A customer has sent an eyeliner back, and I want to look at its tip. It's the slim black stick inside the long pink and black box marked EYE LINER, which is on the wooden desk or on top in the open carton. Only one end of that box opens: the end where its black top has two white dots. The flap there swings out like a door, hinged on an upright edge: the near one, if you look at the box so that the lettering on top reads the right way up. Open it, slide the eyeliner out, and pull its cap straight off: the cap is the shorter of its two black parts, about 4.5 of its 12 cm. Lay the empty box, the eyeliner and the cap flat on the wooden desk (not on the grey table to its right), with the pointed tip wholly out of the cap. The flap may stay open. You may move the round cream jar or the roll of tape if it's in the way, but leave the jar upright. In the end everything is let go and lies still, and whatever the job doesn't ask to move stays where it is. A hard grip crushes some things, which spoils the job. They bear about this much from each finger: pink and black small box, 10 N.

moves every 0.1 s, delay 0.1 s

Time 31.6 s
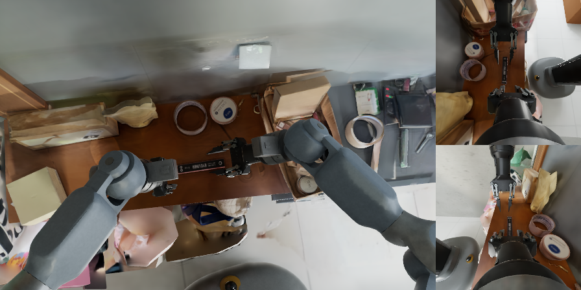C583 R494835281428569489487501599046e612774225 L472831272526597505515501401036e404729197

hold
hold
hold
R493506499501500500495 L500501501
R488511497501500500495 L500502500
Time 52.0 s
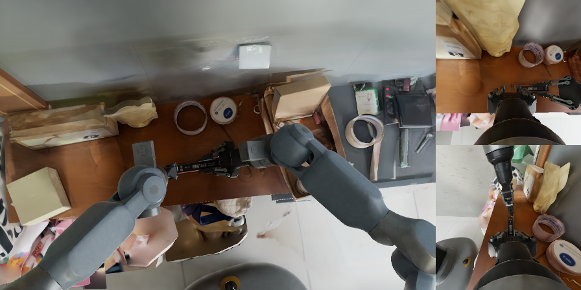C583 R487841280428568490486500599022e606777225 L465839280505598521599492513036e407725200

L499501504
L500497502
L500495500
L498487497
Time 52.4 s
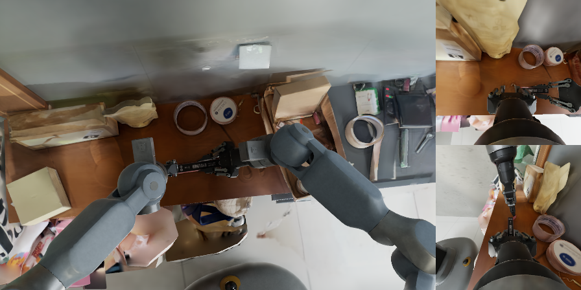C583 R487841280428568490486500599022e606777225 L465839281505598521599492513036e408725201

L497480495
L497486497
L499496498
L498502497
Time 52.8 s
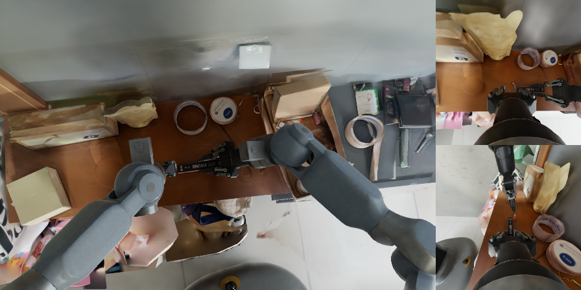C583 R487841280428568490486500599022e606777225 L464833281505597522599492513036e407722199

L498502498
L498502498
L498501498
L498501498
hold
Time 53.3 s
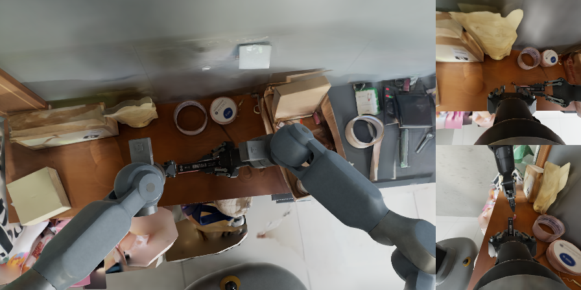C583 R487841280428568490486500599022e606777225 L464833280505598522599492513036e406722199

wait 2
L495497498500503501500
L490494497501506501500
R497495499500500499500 L481486496503510501500
R495491499500500498500 L475480493503515501500
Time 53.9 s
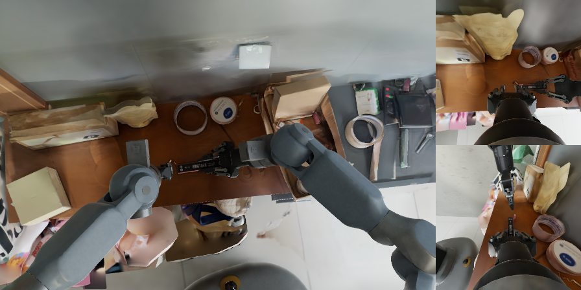C583 R487841279428569490486501599022e606777226 L461832279505597522600493506036e404720197

R484485498501498497500 L472481492504516500500
R473481497502497496500 L474485493504516500500e491462482
R466481496502497496500 L475492491503516500500e499457488
R470487496502498496500 L476493495504514501500
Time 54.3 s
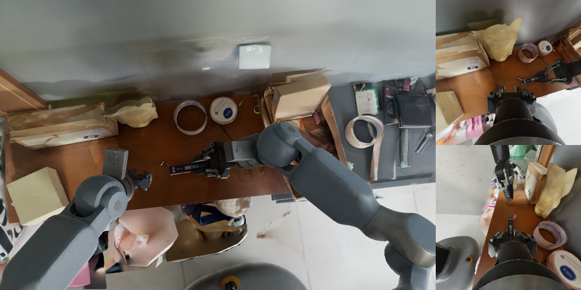C583 R481837278433574489485501599022e602776229 L450826275511596525598493482036e398711188

R479491498 L483498495502509501500
R483493499501499499500 L488501496501508500500e502486497
R484494500501499498500 L491500499502508500500e504482499
R484493499 L487500499502506501500
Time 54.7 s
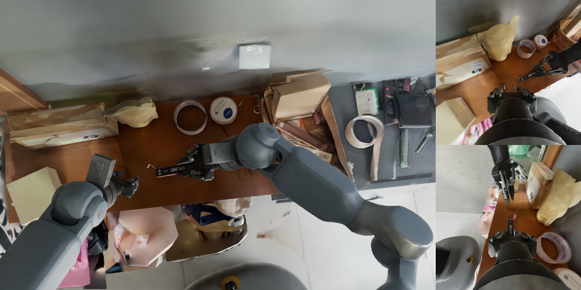C583 R473835277437577489483501599022e595775233 L443825273515595526594494467036e397704184

R488493501501499499500 L492500499502506500500
R491495501 L493500500502504500500e506485502
R491495501 L495499501501502500500e511481507
R493496501501499499500 L496498501501503501500
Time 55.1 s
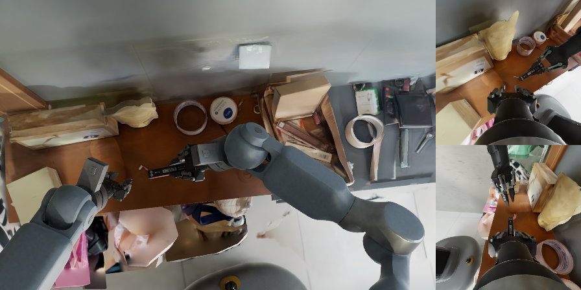C583 R469834276438578488482501598022e591775236 L440826272517595527592495460036e398700184

R493496501e495492507 L495499501501503500500
R492494501 L496500500501503500500e510486506
R494496501 L494499502501503500500e513483508
R494496501501500500500 L496498501501503501500
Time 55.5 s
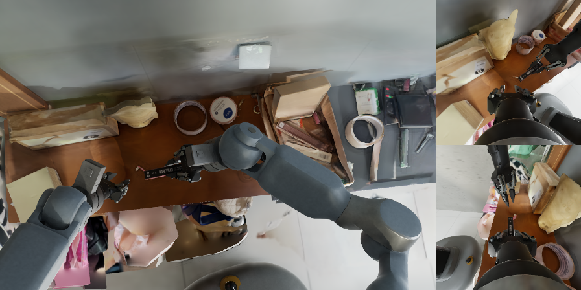C583 R467833276440579488482501598022e589773237 L439827271518595527590495456036e401696186

R495496501 L497499502
R497496502 Le504496502
R498496502 L500499502e504496502
R498496502 L501498502
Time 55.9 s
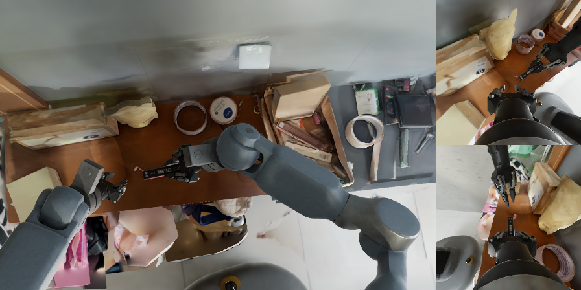C583 R466833276440579488482500598022e588773238 L437827271518595527589496455036e402694187

R498496502 L501498502
R498497501 L501498502
R499498500
hold
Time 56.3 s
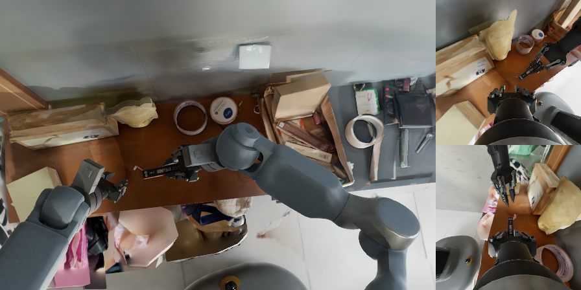C583 R465833276440579489482500598022e588773238 L438826272518595527589496455036e403693187

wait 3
R499498500500500497500 L500500500500503499500
R499497500501500494500 L500500500501505499500
R496494500502499489500 L497501500502508499500
R496493498503499484500 L498501498502512498500e505496504
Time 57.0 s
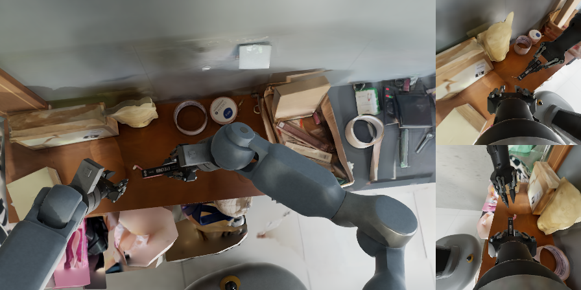C583 R465832276445583489482501598022e585767241 L438826272521594527586496449036e403693187

R494489501505500483500e464366553 L496501499502513499500e505497504
R506493510507501478500e447363538 L497500500502513500500
R511493515508502475500e430375517 L498500501503513498500
R509488519509501476500e422397497 L497502499502513498500
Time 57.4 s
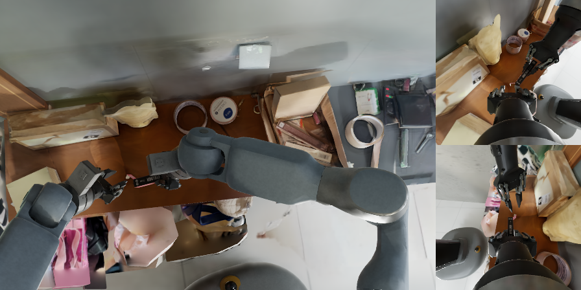C583 R461828271463592489481504598022e572733255 L438825272529592525574496433036e404692188

R510491518507500487500 L496502499502513498500
R514498513503500496500 L497501501502513499500
R522505508500501501500e513488500 L497502500502513499500
R523505504499500505500e521488500 L498501500503513498500e497510502
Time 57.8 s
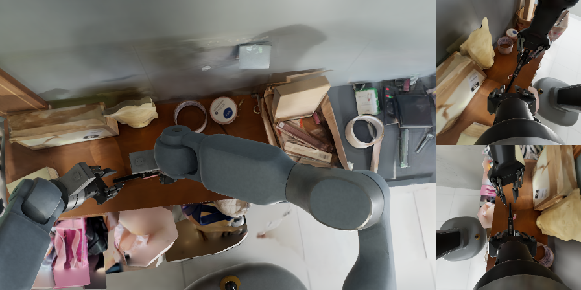C583 R464825276479598496481500598022e556710255 L438826271535591522560496420036e404694189

R529507506499500506500 L497502500502513498500e496511501
R529509504498500507500 L498501501502513498500
R527510502498500508500 L497500502503513498500
R528513501497500509500 L498500501503513498500
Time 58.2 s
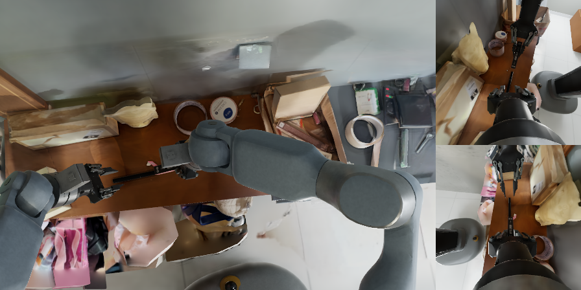C583 R474827279467594494481499598022e570708255 L438826271543589516540498408036e404699191

R529516502496500512500e541513497 L498503501503513499500
R529517503496501514500e543519495 L499504501502513500500
R521513501497501508500 L499503501501507500500
R517512499497500508500 L500505503500502502500
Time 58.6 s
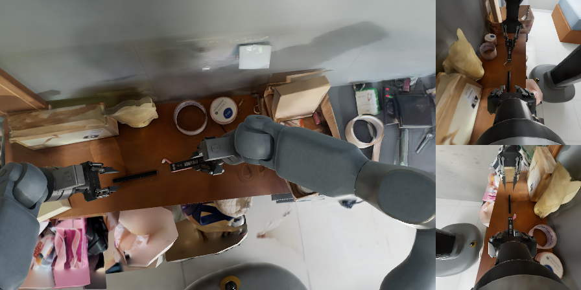C583 R484831281452587491481499598022e585713254 L438826270547588511523500403036e405702193

R512509500498499512500 L501509500500502503500
R520514504497502509500 L502509500500502503500
R514512501497501507500 L500507498
R511510502498500507500 L500506499499500502500e499504500
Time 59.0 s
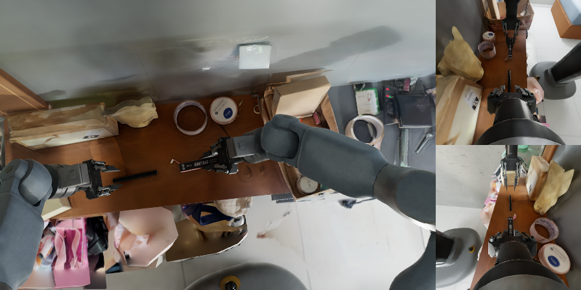C583 R490835281439578488481500598022e595720252 L438829271544589510520501402036e406702195

R511509502499500506500 L500506499
R509508502499501504500 L502503500
R506507501499501503500 L499503499500500501500
R506506501499500503500 L499503500
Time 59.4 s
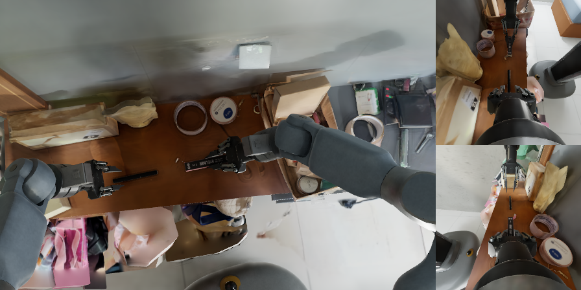C583 R493838282432573487481500598022e599724251 L438830271543590509519501402036e406703196

R505505501 L500503500
R505506502499501502500e505510498 L500503500499500501500
R503506500499500503500e505512497 L500504499499499502500
R505508500 L501504499
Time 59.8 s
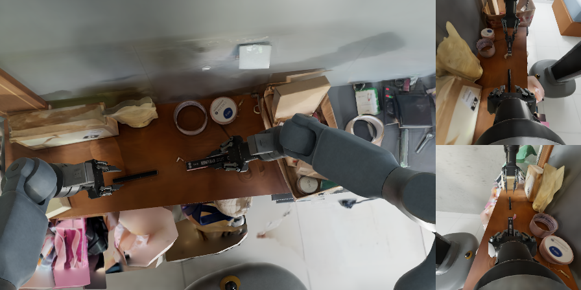C583 R494839282429569486481500598022e600727250 L438831271542591509519501402036e407704196

R503504500 L501502499
R502502500
R502502500
R502502500
R502502500
R501502499
hold
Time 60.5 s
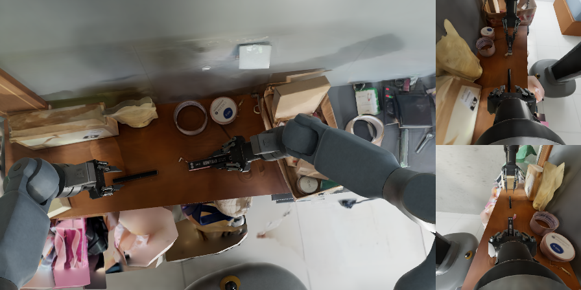C583 R495840282429569486481500598022e601729250 L438832271541591509520501402036e407703196

hold
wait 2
R500500500500500501517
R500500500500500501517
R498491500500501500512
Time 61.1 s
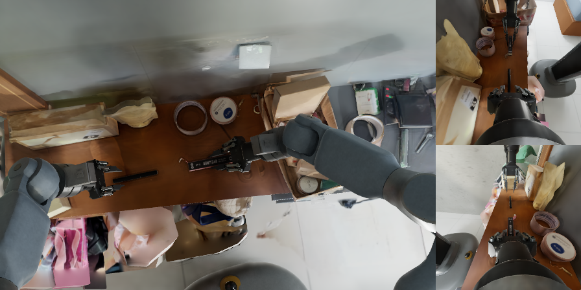C583 R495840282429569486481500598031e601728250 L438832271541591509520501402036e407703196

R495481499
R481479497501499497500
R469484495501499493500
R463485491502498493500
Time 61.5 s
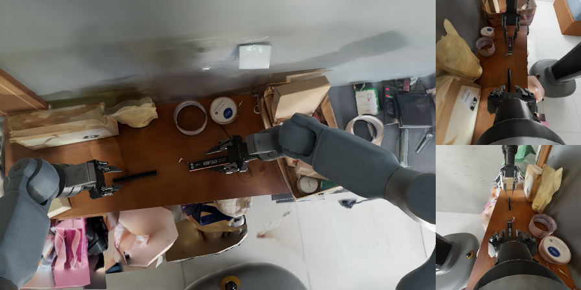C583 R493837282431571487482500598038e601726250 L438832271541591509520501402036e407703196

R465490492502498492500e476496508
R465496492502499491500e472500508
R461497491502499491500
R475498494501499494500
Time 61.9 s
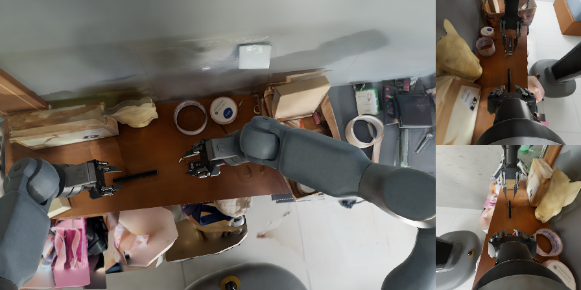C583 R477833279443581488481501598038e588723254 L438832271541591509520501402036e407704197

R475496498502499495500 L495504499
R472501498502500491500 L491507499
R463497493502498491500 L488507499
R474496498502499495500e471500501 L490504499
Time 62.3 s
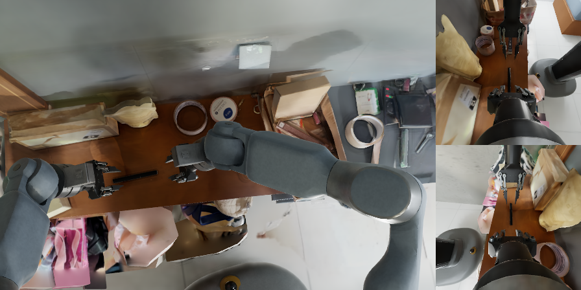C583 R468834276452587489480502598038e576721256 L437833271541591509520501402036e407705197

R484504501502500497500e482505500 L494508499
R488512499 L498512499
R487513495500500498500 L499513500
R491511499 L500510501
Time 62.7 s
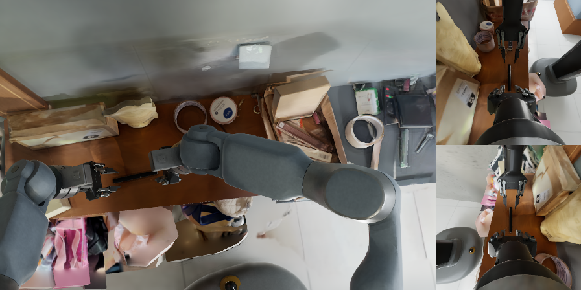C583 R459835275457590490479500598038e565722256 L435837270541591509520500402036e407707197

R492508499500500499500 L499507501
R494506499 L500505501
R495505498 L500504502
R497506498 L501503502
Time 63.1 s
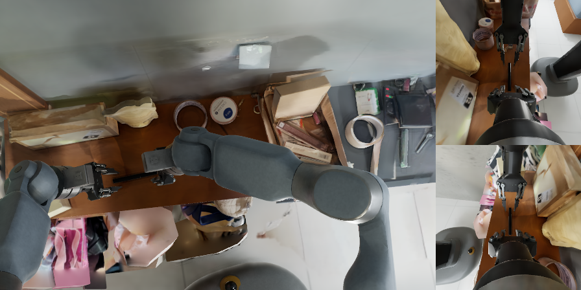C583 R456838275459591491480500598038e561724256 L435840270541591509520500402036e407710198

R497506498 L501503502
R497506499e493500499 L502503501
R497506499e493500499 L502503501
R498503500 L501501501
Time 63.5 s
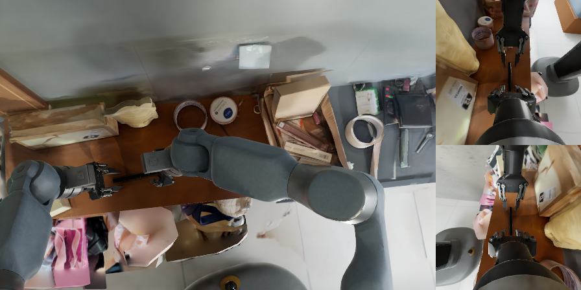C583 R455841275459591491480501598038e559726256 L435842271540591509520500402036e407711199

R498500501
hold
hold
R499500498
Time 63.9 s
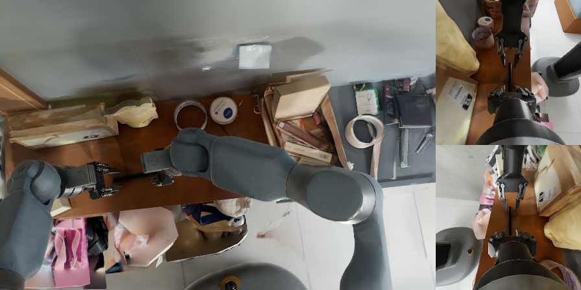C583 R455842275459591491480501598038e558726256 L436842271541591509520501402036e408711199

R499500498
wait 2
R499500499500499500461 L500501500500500500464
R499500499500500500461 L500501500500500500464
R500500501500500500474 L500501500500500500476
R501500501500500500489 L500500500500500500490
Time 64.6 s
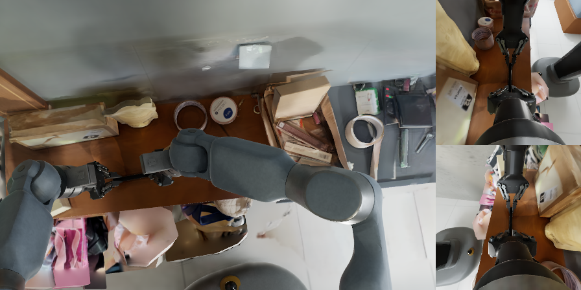C583 R455842275459591491479501598012e558726256 L436842271541591509520501402011e408711199

R500500501500500500489 L499500500500500500490
R500500501500500500489 L499500499500500500490
R501499501 L498499499
R502499501 L497498499
R505498501 L491498498
R507498502 L485497497
R510499504 L480498497
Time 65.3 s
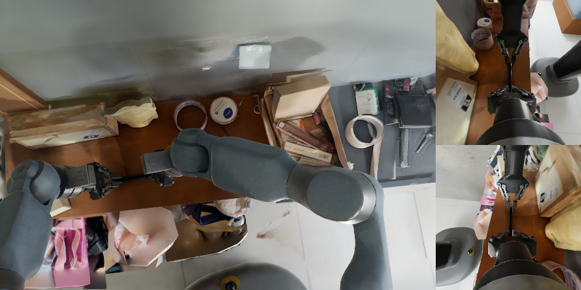C583 R455841274459590490479501598012e558725256 L436842271542590508519500402011e407711199

R513501506 L476500497
R512502505 L478501498
R505499502 L490499499
R504499501 L493499499
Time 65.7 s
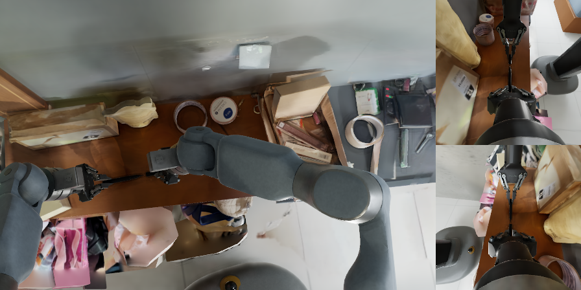C583 R458842276459591490479501598012e561725256 L429842270541591509520501402011e406712197

R504499501 L492499499
R504499501 L492500498
R502499501 L493499499
R503500501 L493500499
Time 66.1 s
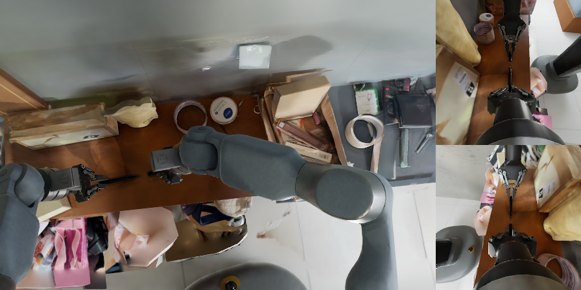C583 R460842276459591490479501598012e562724256 L427842269541591509520501402011e405712197

R502500500 L493500499
L495500499
L497499499
hold
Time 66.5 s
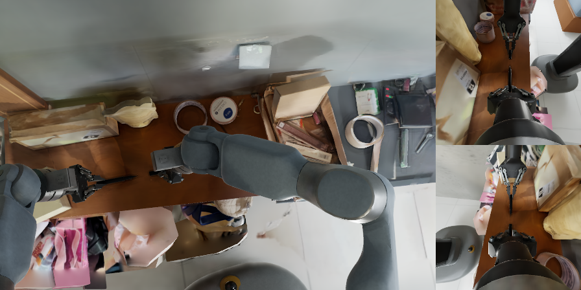C583 R461842276459591490479501598012e563724256 L425842269541591509520501402011e405713197

hold
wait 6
R500500500500500500523 L500500501500500500524
R500500500500500500523 L500500500500500500524
R500500500500500500518 L500500501500500500518
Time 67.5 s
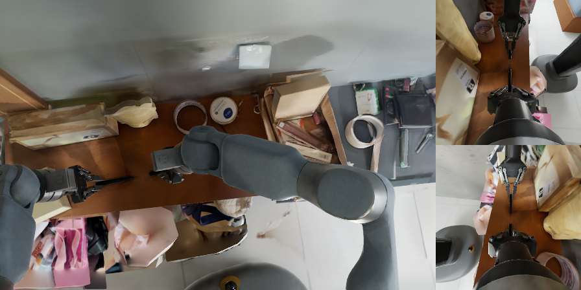C583 R461842276459591490479501598022e563724256 L425842269541591509520501402021e405713196

R500500500500500500505 L501500500500500500505
R500490500 L501490500
R500481500 L501481500
R504463502 L494464501
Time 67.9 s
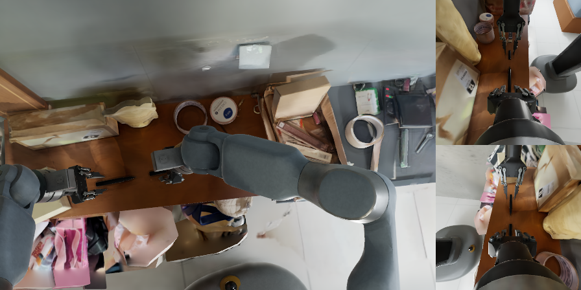C583 R461841276459591491479501598033e563724256 L425841268541591508520500402033e404712196

R509452501 L489453498
R509459503 L489459500
R507473500 L492473499e491489485
R505489497 L497489497e493498490
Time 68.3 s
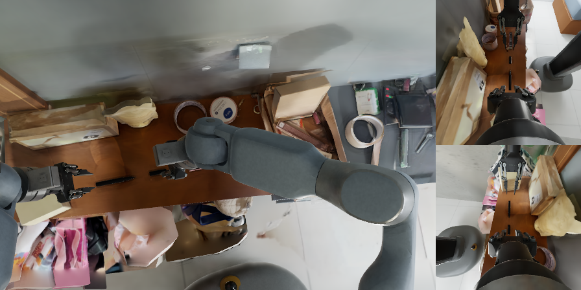C583 R464823278459591491479500598033e570713256 L421824268541591509520501402033e402702190

R501496499 L500496501
R500500498 L502499500
hold
hold
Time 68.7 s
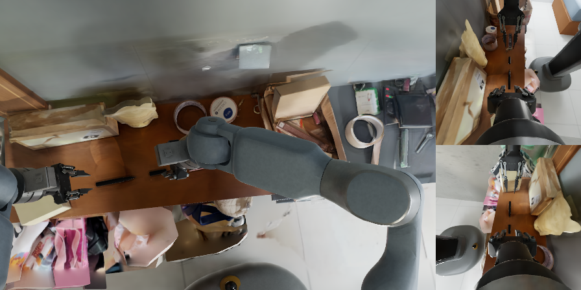C583 R465821277459591491479500598033e571711256 L420822268541591509520501402033e401702188

hold
hold
hold
hold
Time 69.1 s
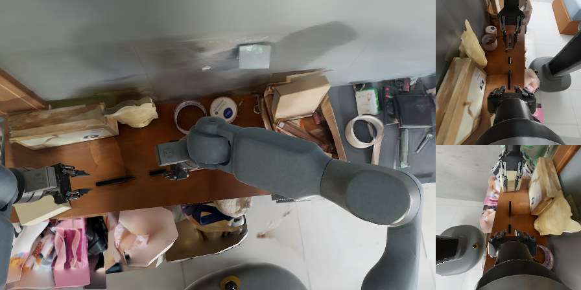C583 R465821277459591491479501598033e571711256 L421822268541591509520501402033e401702188

hold
hold
hold
hold
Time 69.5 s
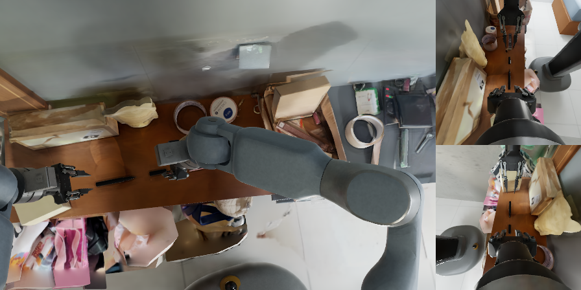C583 R465821277459591491479501598033e571711256 L421822268541591509520501402033e401702188

hold
hold
hold
hold
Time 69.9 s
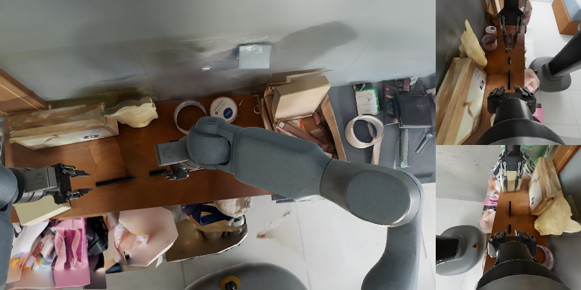C583 R465821277459591491479501598033e571711256 L421822268541591509520501402033e401702188

done
